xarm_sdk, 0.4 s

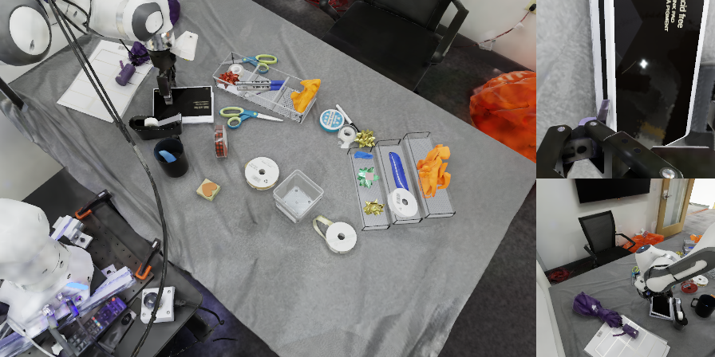R 557 214 55, -24 -22 -95, -70 -64 32, 88. Camera 166 -514 985, 35 29 -89, 64 -77 0
arm.set_servo_cartesian([556.5, 213.6, 54.9, 161.3, -0.1, -47.6])
arm.set_gripper_position(850)

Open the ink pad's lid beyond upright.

arm.set_servo_cartesian([537.1, 198.8, 85.5, 164.0, -0.2, -46.9])
arm.set_gripper_position(847)
